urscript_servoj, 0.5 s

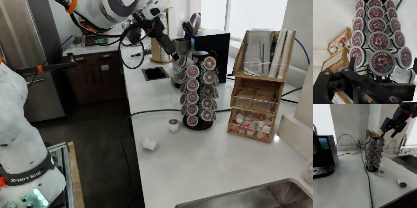R joints -5 -16 17 -138 -18 150 38, 559 101 342, 49 -11 -87, 21 98 0, 88. Camera 181 -559 551, 35 80 -48, 90 -44 -8
servoj([-0.0811, -0.2706, 0.2995, -2.4071, -0.3073, 2.6214, 0.6648])
rq_move(0)

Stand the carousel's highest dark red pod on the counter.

servoj([-0.1123, -0.1594, 0.3079, -2.3475, -0.3627, 2.6650, 0.6958])
